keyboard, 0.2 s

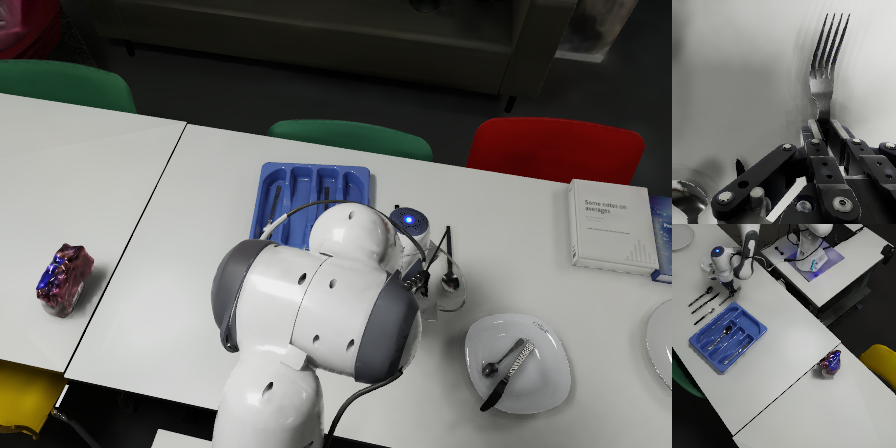R 130 1087 493, 1 100 0, -100 1 9, 12. Camera 1110, 0 84 55, 100 0 0

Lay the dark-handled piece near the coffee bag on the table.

> z15
